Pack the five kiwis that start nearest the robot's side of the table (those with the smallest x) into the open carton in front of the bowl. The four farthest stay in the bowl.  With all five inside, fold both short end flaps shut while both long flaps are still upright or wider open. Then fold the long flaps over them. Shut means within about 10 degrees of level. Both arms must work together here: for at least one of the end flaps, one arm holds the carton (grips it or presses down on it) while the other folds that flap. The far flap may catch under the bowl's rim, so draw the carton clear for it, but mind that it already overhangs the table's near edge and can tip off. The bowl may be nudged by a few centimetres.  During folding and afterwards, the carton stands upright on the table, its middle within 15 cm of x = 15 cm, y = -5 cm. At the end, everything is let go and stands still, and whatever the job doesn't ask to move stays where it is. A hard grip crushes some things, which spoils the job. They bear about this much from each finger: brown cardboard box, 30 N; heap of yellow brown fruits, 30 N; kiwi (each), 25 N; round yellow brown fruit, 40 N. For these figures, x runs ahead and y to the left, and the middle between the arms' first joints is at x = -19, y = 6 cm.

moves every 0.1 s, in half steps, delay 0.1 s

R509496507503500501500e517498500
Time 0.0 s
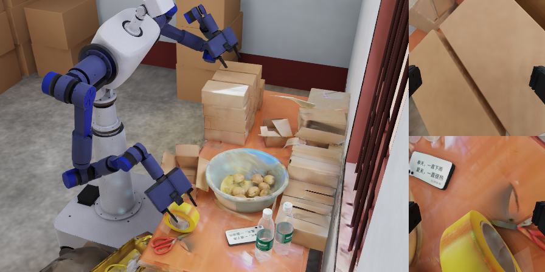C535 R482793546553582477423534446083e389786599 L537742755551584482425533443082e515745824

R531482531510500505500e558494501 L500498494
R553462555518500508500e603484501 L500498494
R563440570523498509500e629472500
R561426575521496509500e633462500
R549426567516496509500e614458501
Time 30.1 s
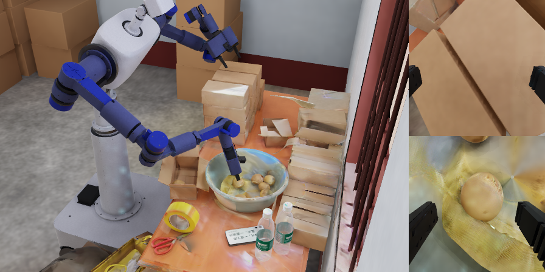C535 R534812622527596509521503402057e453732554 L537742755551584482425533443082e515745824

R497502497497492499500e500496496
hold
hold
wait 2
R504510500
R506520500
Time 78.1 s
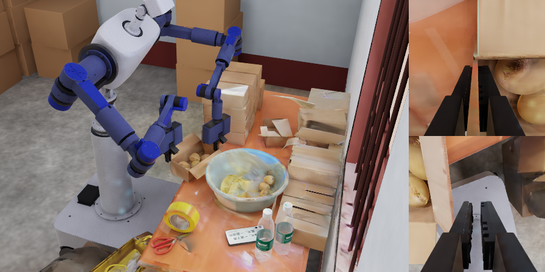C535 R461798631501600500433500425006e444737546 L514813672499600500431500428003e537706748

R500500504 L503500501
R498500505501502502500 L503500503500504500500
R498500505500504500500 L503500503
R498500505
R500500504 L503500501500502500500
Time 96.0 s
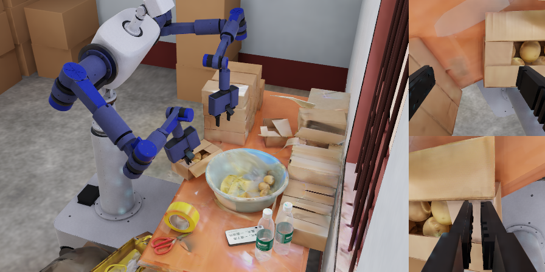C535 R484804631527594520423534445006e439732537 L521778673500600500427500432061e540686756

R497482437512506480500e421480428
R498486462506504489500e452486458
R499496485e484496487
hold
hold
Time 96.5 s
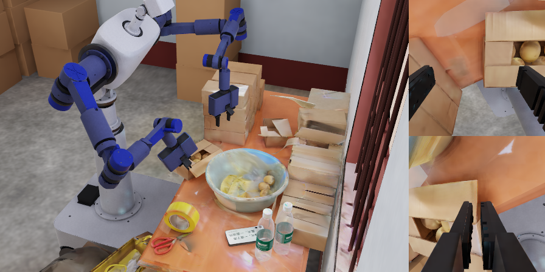C535 R483801623536590524425544450006e425729524 L521778673500600500427500432061e540686756

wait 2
R501512502
R501524502
R502514499
R500516500
R501524502
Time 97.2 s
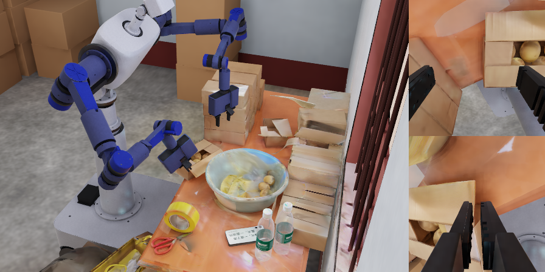C535 R484805623537590524425544451006e425731524 L521778673500600500427500432061e540686756

R501516502
R500516500
R500524500499498498500
R501516502
R501516502
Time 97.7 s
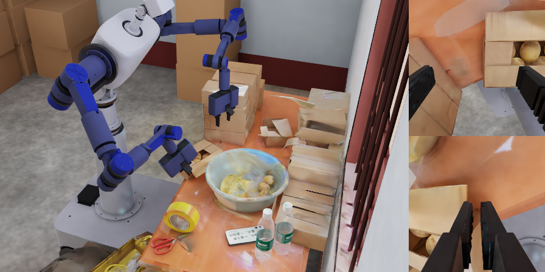C535 R484810623537590524426544450006e424734525 L521778673500600500427500432061e540686756

R501524502
R500516500
R500516500
R501524502
R501516502
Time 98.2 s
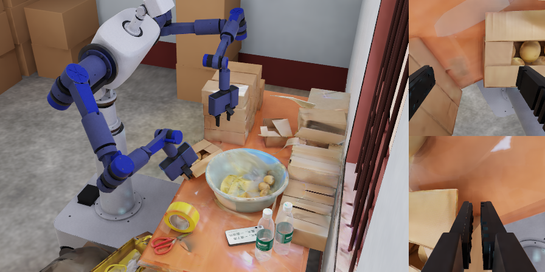C535 R484815624537590524426544450006e423736526 L521778673500600500427500432061e540686756

R501516502
R501524502
R500516500
R500516500
R501524502
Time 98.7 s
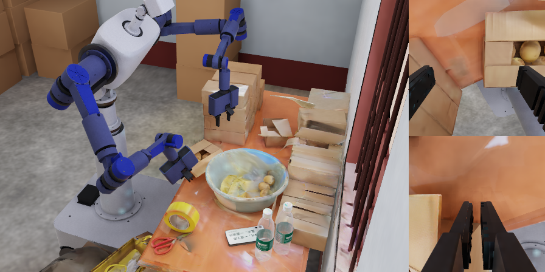C535 R484820624537590524426544450006e423738528 L521778673500600500427500432061e540686756

R501516502
R507510506
R513510512
R515504518
R518496519
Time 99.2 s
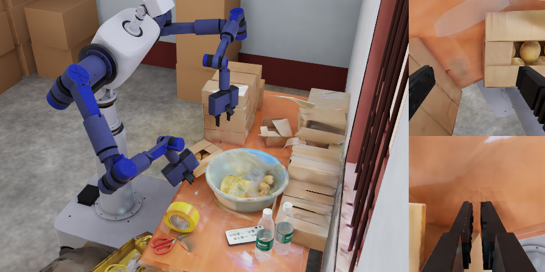C535 R486823626537590524426544450006e423740530 L521778673500600500427500432061e540686756

R511484511
R503474503
R502484499
R500484500
R500476500
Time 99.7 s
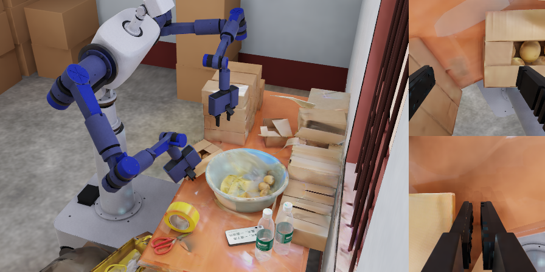C535 R487819628537590524426544449006e426739531 L521778673500600500427500432061e540686756

R502484499
R502484499
R500476500
R500484500
R500484500
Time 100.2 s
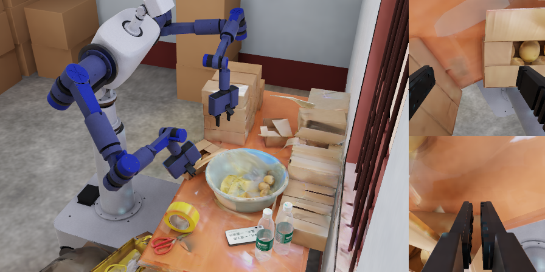C535 R487814628537590524426544449006e427737530 L521778673500600500427500432061e540686756

R500476500
R502484499
R504484500
R505476502
R503484503
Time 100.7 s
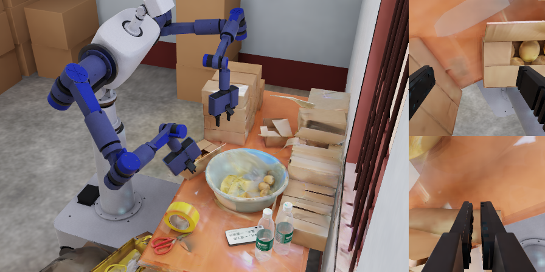C535 R488809628537590524426544450006e429735530 L521778673500600500427500432061e540686756

R506486504
R509478507
R507486506
R505486509
R509480512
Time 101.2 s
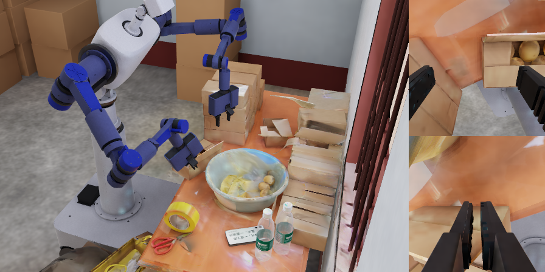C535 R489805629537590524425544450006e432733531 L521778673500600500427500432061e540686756

R502480516493496505500
R495484519489492511500
R492488524489492511500
R488492526491494510500
R493494515495496504500
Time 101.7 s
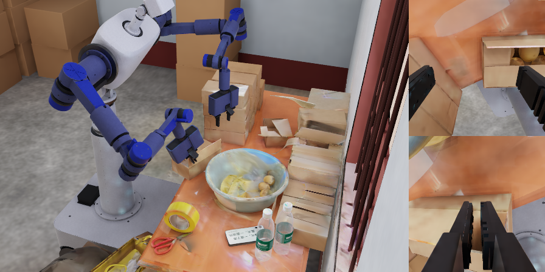C535 R489801634530594519425535444006e440732537 L521778673500600500427500432061e540686756

R495498515494494507500
R489502521490492512500
R493500515492496507500
R493502515492494507500
R491506521488492513500
